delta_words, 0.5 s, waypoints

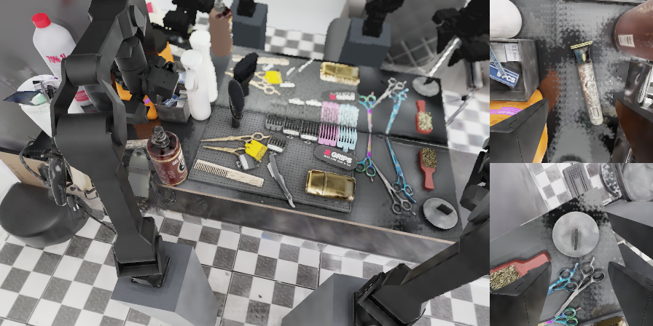R 474 584 291, 0 100 0, -60 0 -80, 51. L -223 574 501, 0 100 0, -17 0 -99, 59. Camera 709, 1 85 52, 100 -1 0

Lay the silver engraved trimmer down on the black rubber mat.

R right 0 tipaway 0 close 1 L left 3 down 6 near 3 cw 9 tipleft 1 open 2
